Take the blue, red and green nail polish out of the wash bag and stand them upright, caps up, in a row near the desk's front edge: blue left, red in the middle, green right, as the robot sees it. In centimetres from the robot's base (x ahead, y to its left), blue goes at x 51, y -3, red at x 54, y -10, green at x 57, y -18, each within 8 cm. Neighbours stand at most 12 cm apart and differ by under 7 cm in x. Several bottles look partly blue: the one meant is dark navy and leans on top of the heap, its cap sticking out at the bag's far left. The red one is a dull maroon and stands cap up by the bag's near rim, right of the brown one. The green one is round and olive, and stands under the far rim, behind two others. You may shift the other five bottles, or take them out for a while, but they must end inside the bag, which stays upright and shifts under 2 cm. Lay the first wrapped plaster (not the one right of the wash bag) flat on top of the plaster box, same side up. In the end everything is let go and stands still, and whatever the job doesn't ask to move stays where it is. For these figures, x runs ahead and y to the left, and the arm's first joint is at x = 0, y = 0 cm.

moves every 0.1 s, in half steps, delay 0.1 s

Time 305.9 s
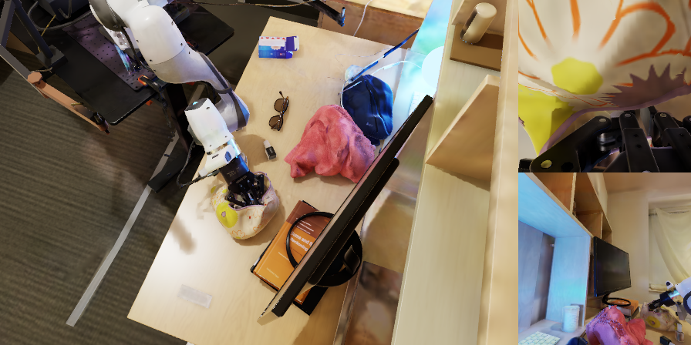C563 R499764353548558434577509563015e424662457

hold
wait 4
R501498498
R503498500502502497505
R504498501501506496505
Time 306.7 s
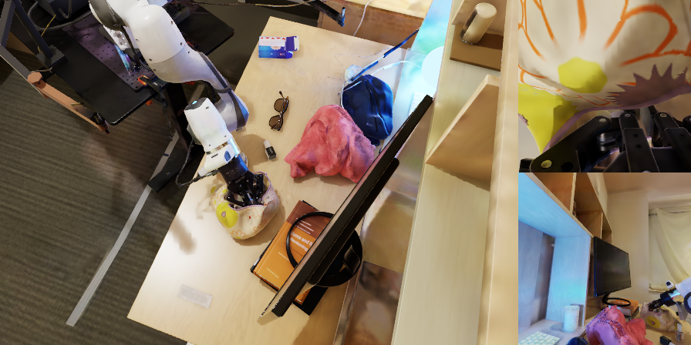C563 R498764353547558434577509563015e424662457

R504498501501506496500
R506498502501504496500
R506498502
R503496500
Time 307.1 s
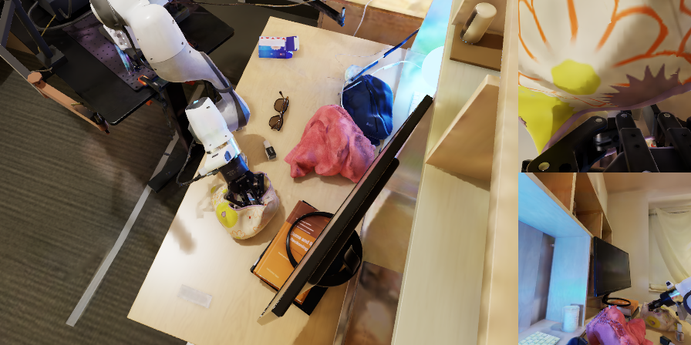C563 R499764354547558433578508562020e424662457

R501496498
R503496500
hold
hold
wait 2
